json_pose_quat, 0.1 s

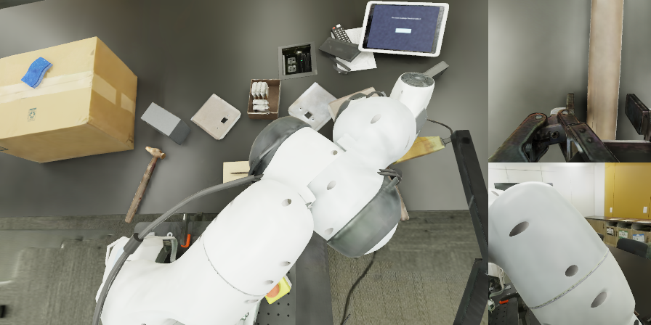R 413 -482 19, -30 0 -95, -30 95 9, 55. Camera 147 -203 954, 28 20 -94, 3 -98 -20
{"arm": {"position": [0.413, -0.482, 0.019], "rotation": [0.150, 0.157, -0.976, -0.023], "gripper": 0.055}}

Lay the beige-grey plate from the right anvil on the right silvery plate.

{"arm": {"position": [0.414, -0.484, 0.056], "rotation": [0.145, 0.162, -0.976, -0.019], "gripper": 0.046}}
